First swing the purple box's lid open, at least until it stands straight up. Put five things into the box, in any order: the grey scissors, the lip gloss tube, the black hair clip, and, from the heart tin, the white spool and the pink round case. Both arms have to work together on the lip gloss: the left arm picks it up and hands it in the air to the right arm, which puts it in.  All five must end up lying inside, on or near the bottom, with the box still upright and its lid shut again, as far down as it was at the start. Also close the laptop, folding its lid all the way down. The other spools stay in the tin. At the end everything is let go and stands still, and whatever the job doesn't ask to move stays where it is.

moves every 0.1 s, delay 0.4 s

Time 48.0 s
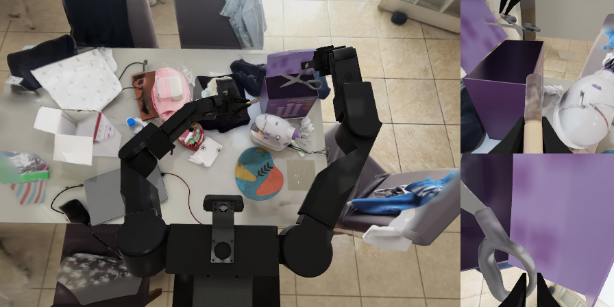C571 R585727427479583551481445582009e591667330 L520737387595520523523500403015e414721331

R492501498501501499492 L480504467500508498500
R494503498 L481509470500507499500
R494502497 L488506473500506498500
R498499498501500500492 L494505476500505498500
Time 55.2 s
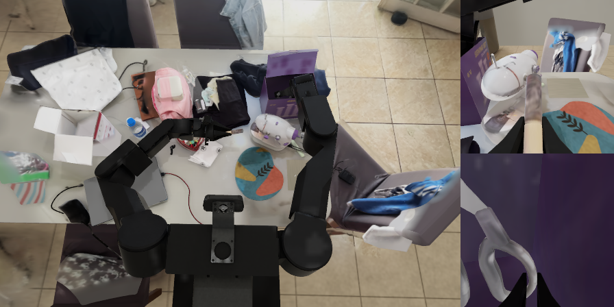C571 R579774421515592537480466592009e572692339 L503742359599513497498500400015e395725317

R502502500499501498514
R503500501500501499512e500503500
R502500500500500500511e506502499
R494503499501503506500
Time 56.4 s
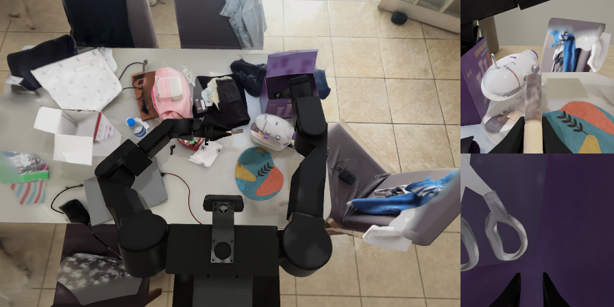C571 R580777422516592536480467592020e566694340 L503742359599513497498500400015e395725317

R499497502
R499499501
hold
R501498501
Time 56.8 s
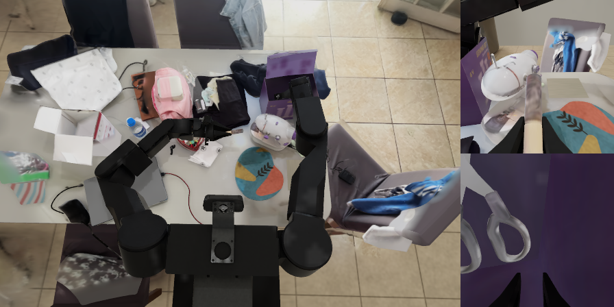C571 R580778421516592535480468593020e566694340 L503742359599513497498500400015e395725317

R501498501
R500498501
R500498501
R500498501
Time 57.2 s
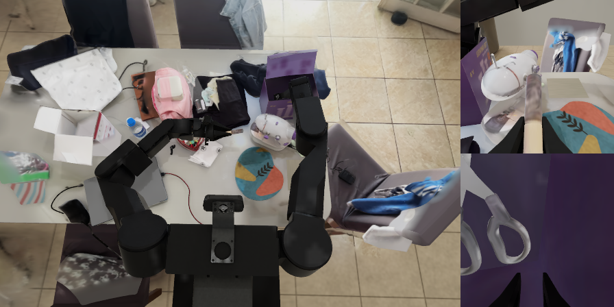C571 R579778421516592535480468593020e566694340 L503742359599513497498500400015e395725317

R500498501
hold
hold
hold
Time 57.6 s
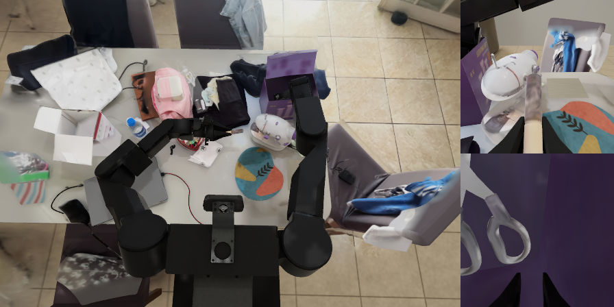C571 R579778421516592535480468593020e566694340 L503742359599513497498500400015e395725317

hold
R501495499
R501490498
R500478499
R496470499
R492462501
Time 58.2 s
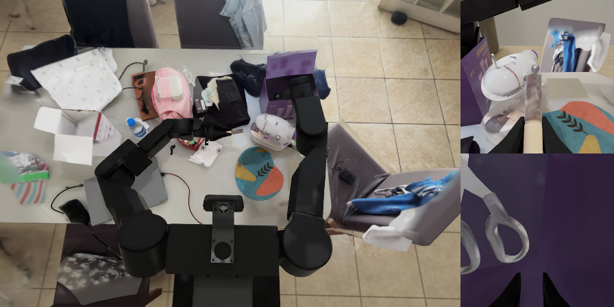C571 R579778421516592536480468592020e567693340 L503742359599513497498500400015e395725317

R491460502
R492454501
R494449499502499502500
R495446494503499504500
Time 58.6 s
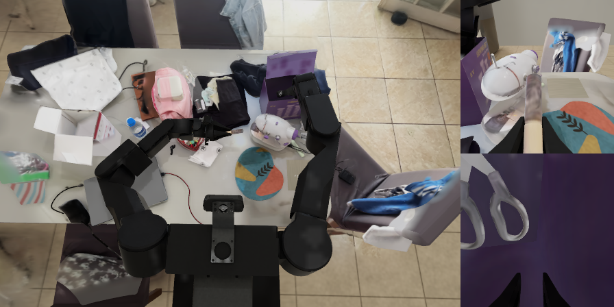C571 R582769420518592535480469593020e575688339 L503742359599513497498500400015e395725317

R495447487502499505500
R492458474498499510500
R487466465495499514500
R489475465495499514500
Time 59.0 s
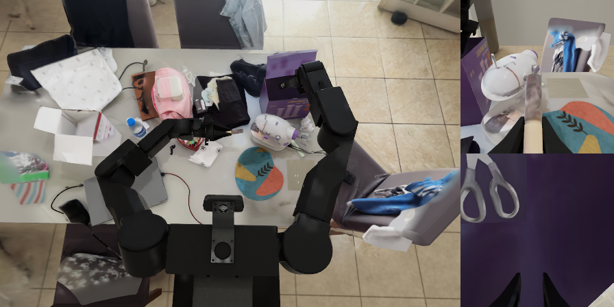C571 R581751419517592535481468593020e583678335 L503742359599513497498500400015e395725317

R491480468495499513500
R492484471495499511500
R486486474496500510515
R480487475496500510515
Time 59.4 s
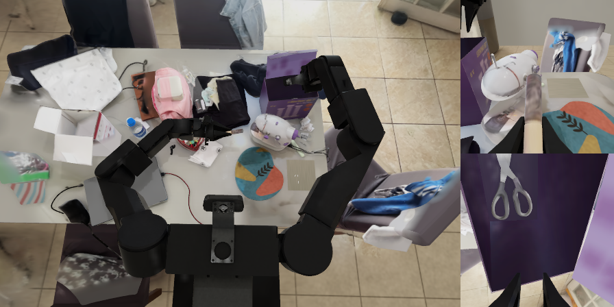C571 R579736407504595530487471595020e598673327 L503742359599513497498500400015e395725317

R480491477496499507509
R476497479496499506500
R472499481496499506500
R468499480496499507500
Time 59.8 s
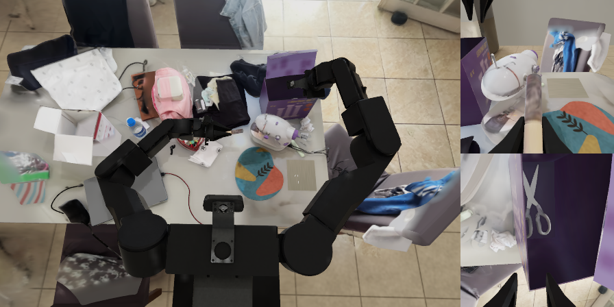C571 R573730395486596523493476597029e606672320 L503742359599513497498500400015e395725317

R479500487498499504500
R480500486498498504500
R474498485497500506500
R467498480496499507500
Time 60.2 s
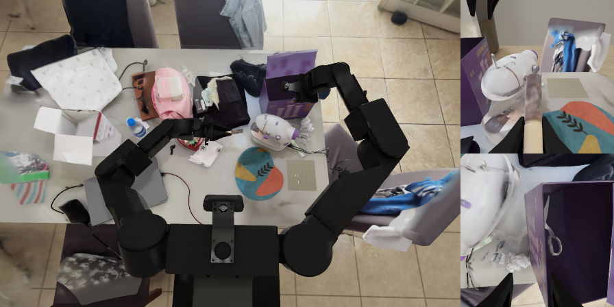C571 R562727388475595517497481598034e609670318 L503742359599513497498500400015e395725317

R478499485497498504500
R478499485497498504500
R472498485497500507500
R466498480497499508500
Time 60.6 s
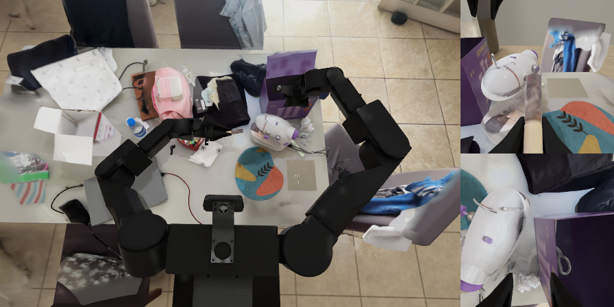C571 R552726383466593514499485599034e609669317 L503742359599513497498500400015e395725317

R476500484497498505500
R478503482497498505500
R472504481496500507500
R465506474495499508500
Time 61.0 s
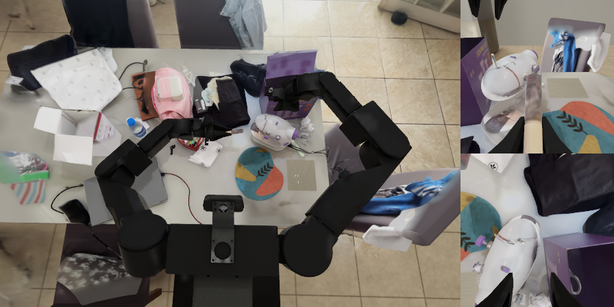C571 R542725378458590511501488599034e609669317 L503742359599513497498500400015e395725317

R477508480496498505500
R481509480496497505500e501517502
R481510482496499506500e502519501
R479511480496499507500
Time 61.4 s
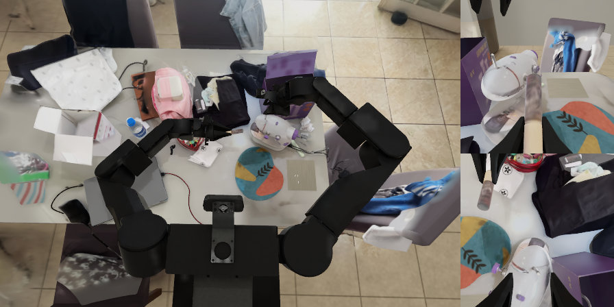C571 R532723372450586509503491600034e609670317 L503742359599513497498500400015e395725317

R483508483497499505500
R487504487498499504500
R491504490498499503500
R492505491498500503500
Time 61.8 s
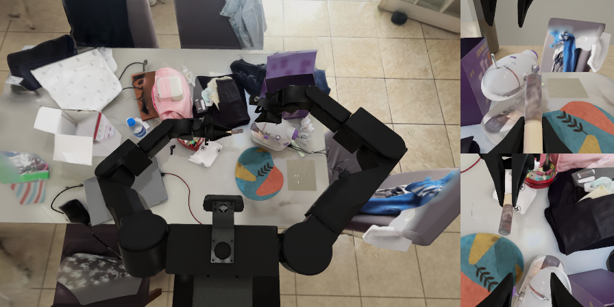C571 R524726366444583505503496600034e609674318 L503742359599513497498500400015e395725317

R493504492499500503500
R493505491499499503500
R494504492499500503500
R494505493
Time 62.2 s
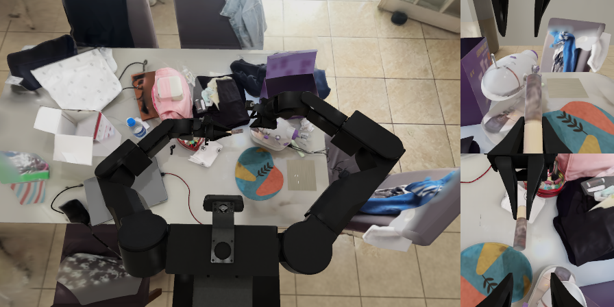C571 R520728362441581503503498600034e609676318 L503742359599513497498500400015e395725317

R495505493499499502500
R496504495
R498503499
R498502499
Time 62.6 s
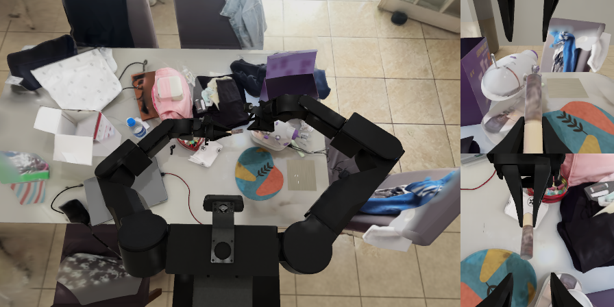C571 R518728360438579502503500600034e610678318 L503742359599513497498500400015e395725317

R498502500
R498502499
hold
hold
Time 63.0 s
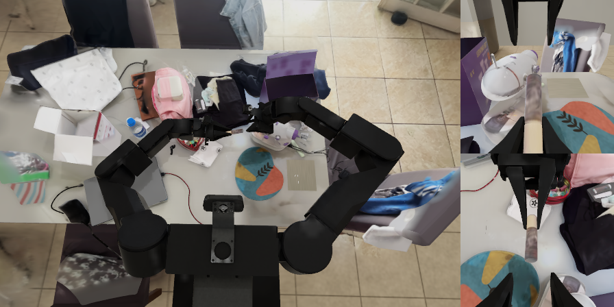C571 R517729359437578502503500600034e610678318 L503742359599513497498500400015e395725317

hold
R496505500
R493510499
R489515498
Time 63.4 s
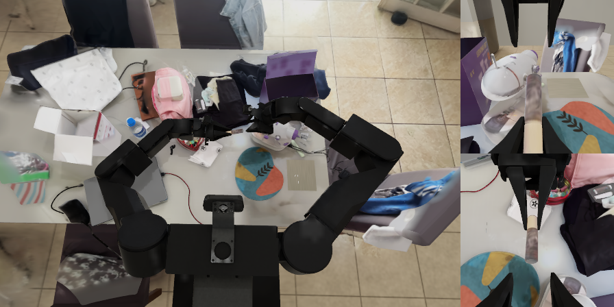C571 R517729359437578502503500600034e610679318 L503742359599513497498500400015e395725317

R486516497
R487515497
R492511497
R494509498
R494508499
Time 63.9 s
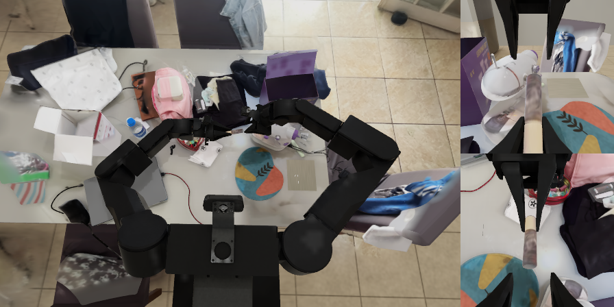C571 R515733359437578502503500600034e609681318 L503742359599513497498500400015e395725317

R492509498
R492508499
R494507499
R495507499
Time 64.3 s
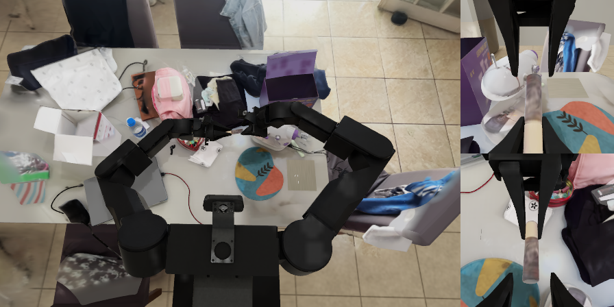C571 R512736359437577502503500600034e607684320 L503742359599513497498500400015e395725317

R495508499
R496507499499500499495
R497505499499500499495
R499504500499500499493
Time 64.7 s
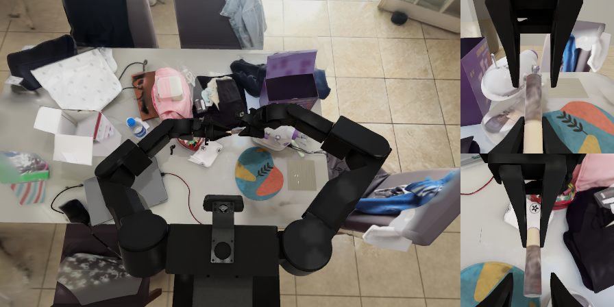C571 R510738358436577502503500600034e606685321 L503742359599513497498500400015e395725317

R500504499499500499493
R500504499499500499493
R499504499499500500493
R499503500499500500493
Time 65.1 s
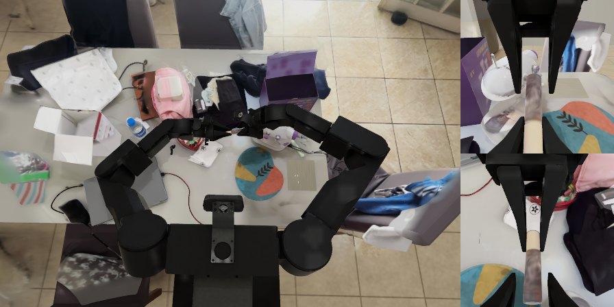C571 R509739358436577502503500600028e605686322 L503742359599513497498500400015e395725317

R500502500499500500493
R500502500500500499494
R500502501500500499495
R500501500500500500495
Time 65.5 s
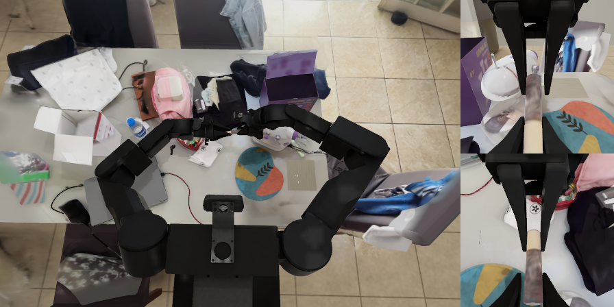C571 R509739358436577502503500600017e605686322 L503742359599513497497500400015e395725317

R500501500500500500507
hold
hold
hold
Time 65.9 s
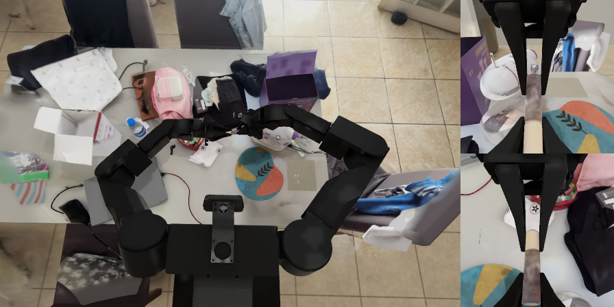C571 R509740358436577502503500600014e605686322 L502742359599513497497499400015e395725317

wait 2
L501499500500500500520
L500499500500500500520
L500500500500501501514
R500498501
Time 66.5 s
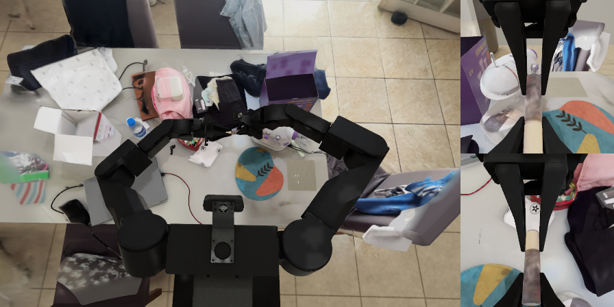C571 R509740358437577502503500600015e605686322 L502742359599513497497499400015e395725317

R500497501
R500497501 L500498502
R500498501
R503492501 L493498499
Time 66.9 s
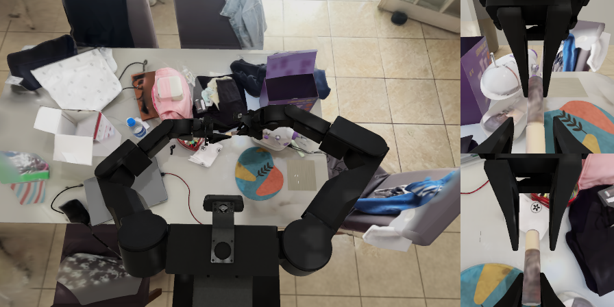C571 R509741358437578501503501600015e605686322 L502742359599513497497499400034e395725317

R505485501 L487497496
R510472502 L474495493
R516461504 L464494489500498502500
R515463507504501500500 L469495490500498503500
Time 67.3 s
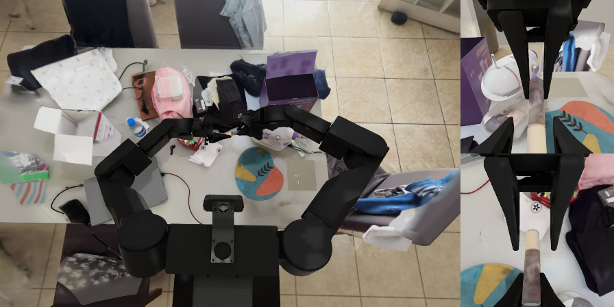C571 R509741358437578501503501600015e605686322 L502741359599513497497500400034e394724317

R517471507504500498500 L472498485500498505500
R520477506503499496500 L473500480498497507500
R526476513505501495500 L468500476498497508500
R532481519505502493500 L465502476499497509500
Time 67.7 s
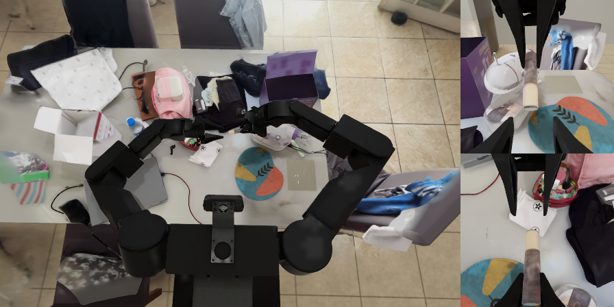C571 R512733358437578500504503600015e607682320 L493739357599515498498500400034e388720313

R536486522505502491500e508490491 L469502475498497509500
R538489524506502490500e507492492 L470502473498497510500
R525490518504503495500 L480502480499498507500
R526489519505503494500 L480502480498498506500e485490477
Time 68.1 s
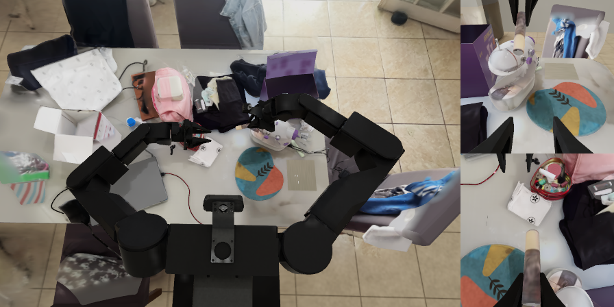C571 R519726359442582501500499600015e610676318 L481738352597524503503499400034e377714305

R531488520506501492500 L477502478497497508500e484487474
R538487525507502490500 L468501475498496509500
R529490519505503493500 L476499484499497507500
R528492517504503493500 L480501483498498507500
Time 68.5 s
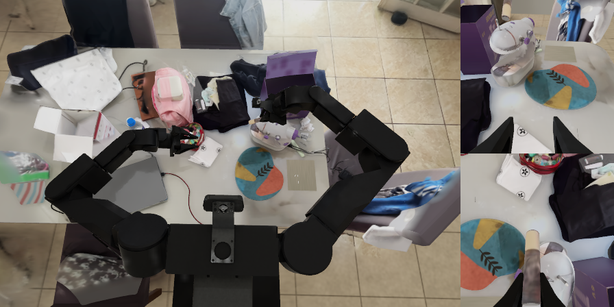C571 R531725365453588504500495600015e611674316 L471737346593536507508499400034e368706295

R533493517504501491500 L479501479498498507500
R539490522506503490500 L468501475498496510500
R529491517505503493500 L476502483498496508500
R527492516504502493500 L480500482498497506500
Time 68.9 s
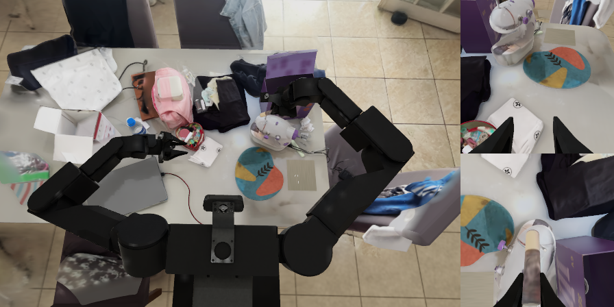C571 R541722371462592509498489599015e612670315 L461737340588546511513499401034e362699286

R532493520505501491500 L477500479498497507500
R536491526505503490500 L465502475497496511500
R528493530505502490500 L464502476497495511500
R520496534506501490500 L469503476496495509500
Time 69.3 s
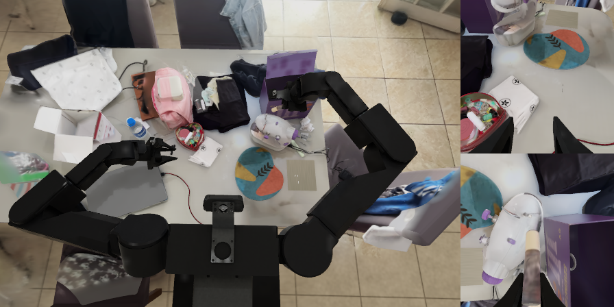C571 R551721376473595514497485599015e612668314 L451737335582555515518499402034e358690277

R513497536505501492500 L468505474495495510500
R511499537505501493500 L467506476495494510500
R510502539504502493500 L468507476495494510500
R506507537503502494500 L468508475495495510500
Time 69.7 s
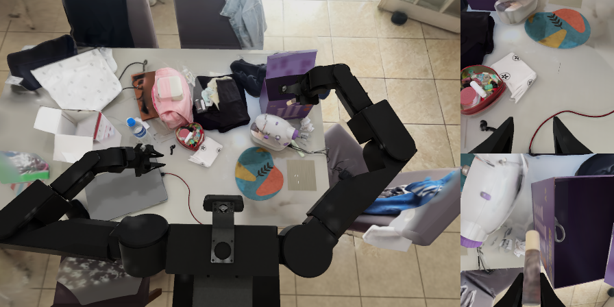C571 R565722384489598519494480598015e610667316 L439737328574565519525500403034e356679267

R502504525502502497500 L480506482496497506500
R503505522502502499500 L479506482495497507500
R508508527503501496500 L474506479495496508500
R504513530502501496500 L465507475494494510500
